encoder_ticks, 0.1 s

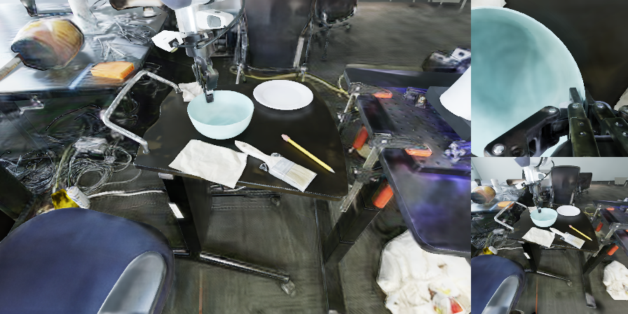R joints 15 52 -29 -100 42 131 104, 592 -103 53, -11 16 -98, 57 -80 -19, 7. Camera 439 463 386, 10 -71 -70, -99 -13 -1
2217,2637,1720,905,2530,3543,3231,7

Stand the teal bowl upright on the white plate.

2219,2632,1717,899,2529,3543,3228,0
